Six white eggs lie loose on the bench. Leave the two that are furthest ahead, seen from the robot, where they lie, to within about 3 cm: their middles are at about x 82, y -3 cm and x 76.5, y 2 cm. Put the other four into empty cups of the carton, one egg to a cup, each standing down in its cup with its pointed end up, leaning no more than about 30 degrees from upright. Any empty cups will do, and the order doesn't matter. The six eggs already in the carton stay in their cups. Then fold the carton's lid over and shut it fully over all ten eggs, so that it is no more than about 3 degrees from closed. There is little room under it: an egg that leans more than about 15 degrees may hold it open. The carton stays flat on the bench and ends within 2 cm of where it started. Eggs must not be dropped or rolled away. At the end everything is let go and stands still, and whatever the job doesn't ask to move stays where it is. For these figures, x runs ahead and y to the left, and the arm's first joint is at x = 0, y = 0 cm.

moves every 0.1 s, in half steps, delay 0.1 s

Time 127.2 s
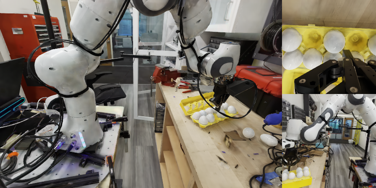C526 R608601411515599508411517457000e504477367

R496496502
R496496500
R496496498
R496498498
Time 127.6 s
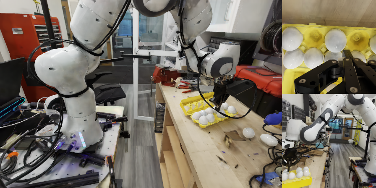C526 R608601412515599508412517457000e505477367

R496498498
R496498498
R496498498
R496498498
R496498498
R496498498
R496498498
R496498498
R496498498
R496498498
R496500498
R496500498
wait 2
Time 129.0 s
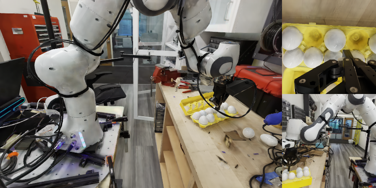C526 R607601412515599508412517456000e504477368

hold
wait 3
R502474498
R501448494
R498412478500500500538
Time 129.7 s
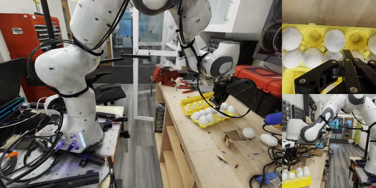C526 R608600411516599507412517456000e503476368

R491388463500500502538
R481380438500498504540
R475382419499496506540
R472406411501494506540
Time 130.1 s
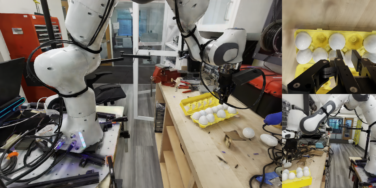C526 R609585406517598506411518458028e497470367

R471428415501494506540
R475460446502494504540
R478484476502494504535
R482498498504494504525
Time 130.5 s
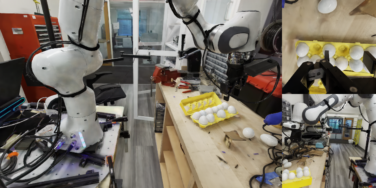C526 R607573393517598506411518458067e490463364

R485502509504494504516
R491500507504494504506
R494498503502496504500
hold
